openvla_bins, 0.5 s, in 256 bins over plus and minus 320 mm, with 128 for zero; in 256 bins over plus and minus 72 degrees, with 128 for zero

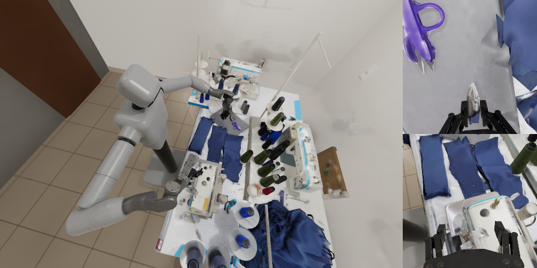R -35 184 792, 35 -21 91, 88 41 -24, 72. L 217 -148 1337, 2 55 84, -89 38 -23, 18. Camera 1129, 0 -52 -86

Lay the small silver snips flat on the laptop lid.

128 128 128 128 128 128 254 128 134 137 128 128 128 46
